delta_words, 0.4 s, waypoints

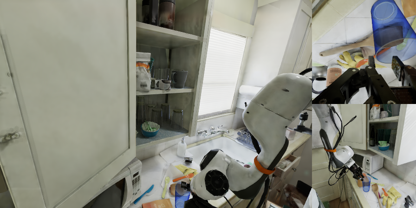R 215 594 511, 4 80 60, -97 -10 20, 34. Camera 943, 1 26 97, 100 -5 0

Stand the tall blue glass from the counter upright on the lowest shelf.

R right 6 down 39 away 25 tipaway 0 close 1
